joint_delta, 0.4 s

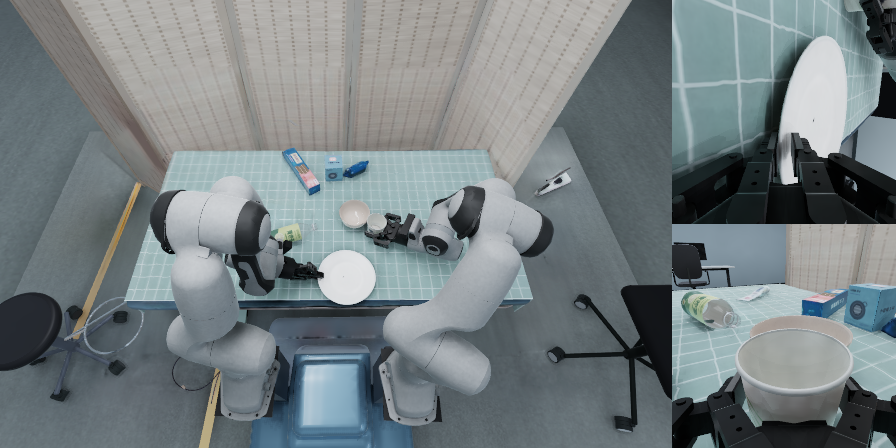R joints -33 38 18 -133 93 114 144, 501 -142 40, 41 89 -21, 91 -42 0, 71. L joints -12 15 4 -159 -97 125 38, 299 53 26, 4 -81 -58, 2 -58 82, 12. Camera -170 -20 1188, 51 1 -86, 3 -100 0

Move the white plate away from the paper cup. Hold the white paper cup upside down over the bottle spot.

R499492502497501500505489 L500500500500500496500488
